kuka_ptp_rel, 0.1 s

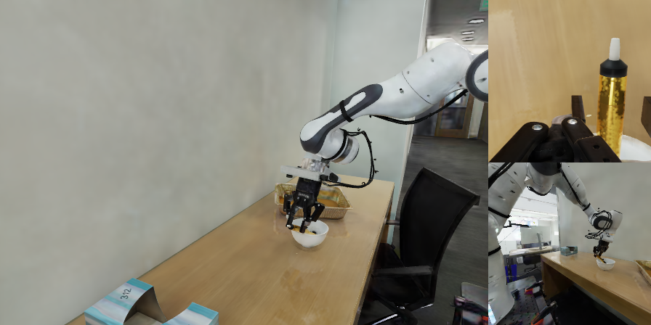R joints -2 30 -9 -103 39 125 64, 654 -23 91, 7 45 -89, 98 -17 -1, 48. Camera 314 767 499, 55 -80 -23, -82 -57 1

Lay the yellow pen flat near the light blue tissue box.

GRIP(8.5)
